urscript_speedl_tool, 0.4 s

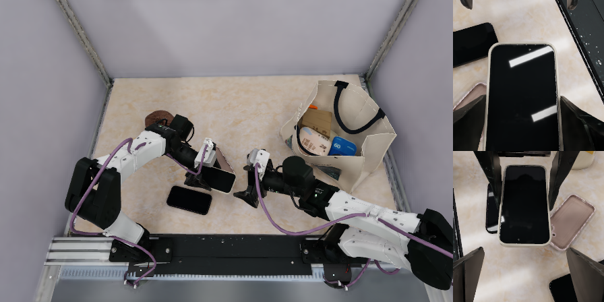R 17 784 338, -91 26 33, 34 1 94, 86. L -70 823 369, 82 47 -33, -36 -3 -93, 75. Camera 955, -3 87 49, 100 4 0

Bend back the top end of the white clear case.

speedl(in_tool([0.000, 0.000, 0.000, 0.00, 0.00, 0.00]), a=5) # right
rq_move(1) # right
speedl(in_tool([0.000, 0.001, -0.001, 0.00, 0.00, 0.00]), a=5) # left
rq_move(79) # left
